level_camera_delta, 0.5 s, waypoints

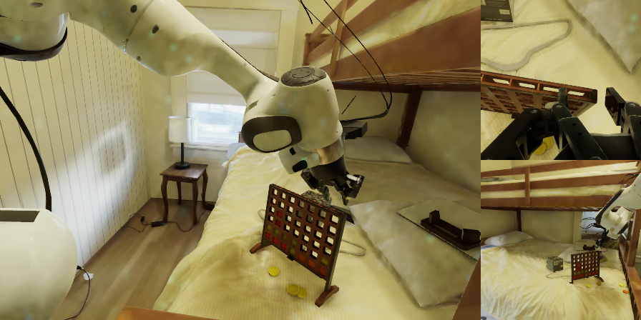R 256 255 531, 45 81 37, 75 -12 -65, 44. Camera 641, 2 30 95, 100 -5 0

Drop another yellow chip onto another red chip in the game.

R455505482456472502501
